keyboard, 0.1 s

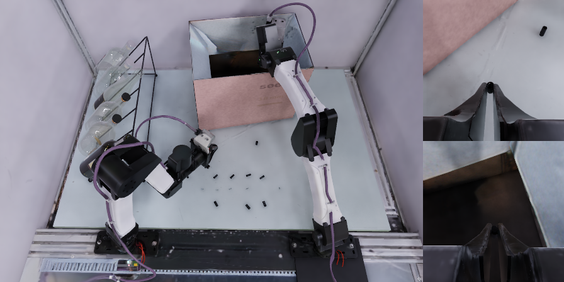R 188 768 799, 18 56 81, 98 0 -21, 8. L -14 900 510, 64 20 74, 76 0 -65, 7. Camera 954, -2 86 51, 100 3 0

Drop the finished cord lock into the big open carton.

R> x6 L> f2 x7
